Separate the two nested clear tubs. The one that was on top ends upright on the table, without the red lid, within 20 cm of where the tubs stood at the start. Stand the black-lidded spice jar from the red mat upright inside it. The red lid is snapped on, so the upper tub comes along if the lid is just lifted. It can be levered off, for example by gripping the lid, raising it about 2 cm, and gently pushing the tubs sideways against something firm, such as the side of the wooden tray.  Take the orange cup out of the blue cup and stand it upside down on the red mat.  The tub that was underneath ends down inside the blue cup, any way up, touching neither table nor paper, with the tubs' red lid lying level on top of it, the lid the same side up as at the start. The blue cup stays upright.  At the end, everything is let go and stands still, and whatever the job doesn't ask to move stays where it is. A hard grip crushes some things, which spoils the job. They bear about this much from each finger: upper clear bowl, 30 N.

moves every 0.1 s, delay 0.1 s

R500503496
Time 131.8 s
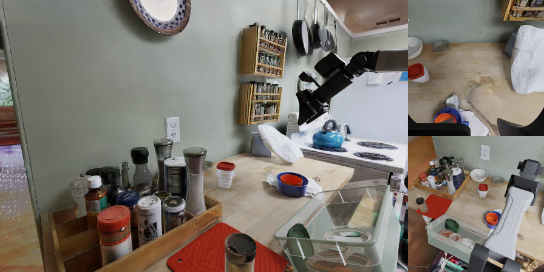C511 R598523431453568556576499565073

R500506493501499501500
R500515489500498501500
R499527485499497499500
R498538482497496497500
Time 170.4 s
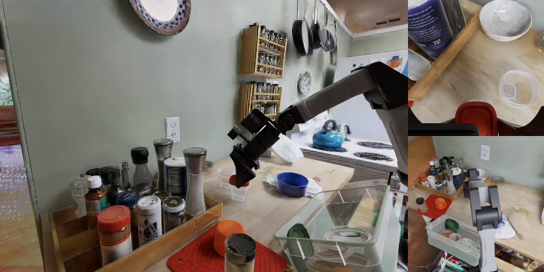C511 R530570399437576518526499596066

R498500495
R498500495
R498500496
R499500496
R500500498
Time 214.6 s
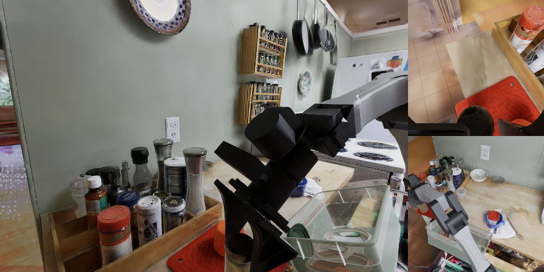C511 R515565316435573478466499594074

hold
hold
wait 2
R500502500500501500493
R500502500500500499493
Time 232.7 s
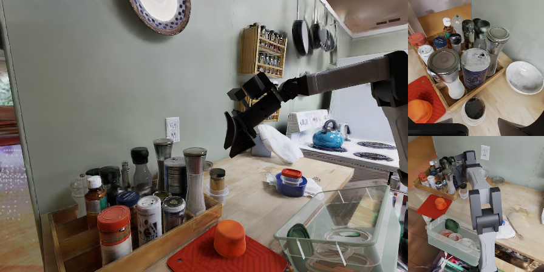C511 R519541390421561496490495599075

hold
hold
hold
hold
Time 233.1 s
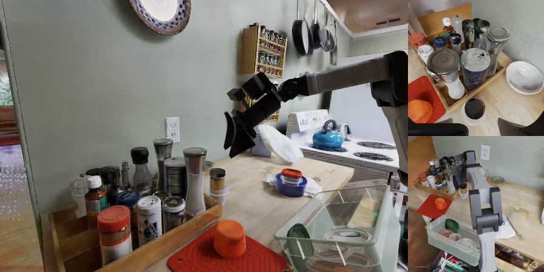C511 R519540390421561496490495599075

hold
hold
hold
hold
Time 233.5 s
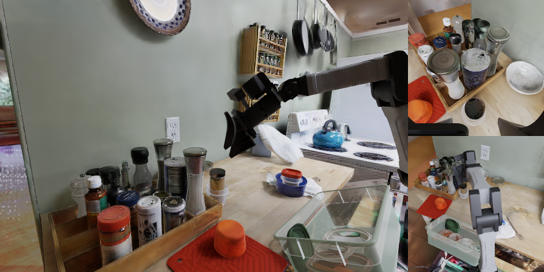C511 R519540390421561496490495599075

hold
hold
hold
hold
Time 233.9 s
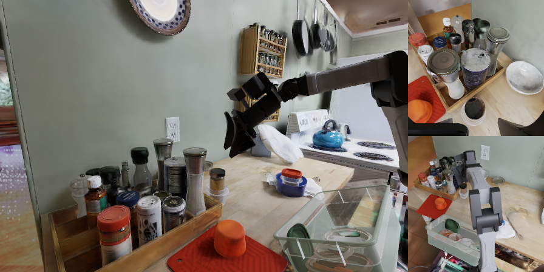C511 R519540390421561496490495599075

done
